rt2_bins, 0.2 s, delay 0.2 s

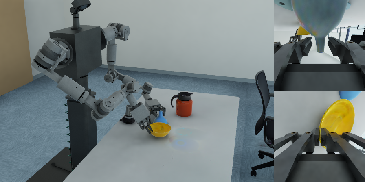R 395 52 45, 36 30 -88, 68 56 47, 4. L 404 257 71, 59 -80 -8, 81 59 3, 44. Camera 928 -1684 976, -32 88 -34, 94 34 0

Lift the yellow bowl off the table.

0 127 126 147 141 140 122 255 109 142 140 133 116 126 96
